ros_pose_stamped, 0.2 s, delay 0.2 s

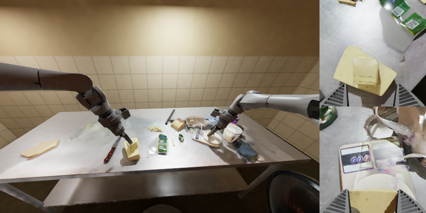R 590 -415 89, 20 24 -95, 78 -62 0, 73. L 460 220 181, 19 -18 -96, -68 -73 0, 74. Base. Camera 48 24 658, 86 -3 -50, -3 -100 0
right_pose: {position: {x: 0.5903, y: -0.4146, z: 0.0886}, orientation: {x: -0.889, y: -0.429, z: -0.144, w: 0.068}}
right_gripper: {position: 0.0729}
left_pose: {position: {x: 0.4600, y: 0.2205, z: 0.1810}, orientation: {x: 0.922, y: -0.363, z: 0.124, w: 0.049}}
left_gripper: {position: 0.0740}
base: {forward: 0.0000, left: 0.0000, turn_left: 0.000}

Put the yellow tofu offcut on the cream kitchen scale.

right_pose: {position: {x: 0.5881, y: -0.4386, z: 0.0687}, orientation: {x: -0.895, y: -0.418, z: -0.141, w: 0.067}}
right_gripper: {position: 0.0709}
left_pose: {position: {x: 0.4599, y: 0.2204, z: 0.1809}, orientation: {x: 0.922, y: -0.363, z: 0.124, w: 0.049}}
left_gripper: {position: 0.0746}
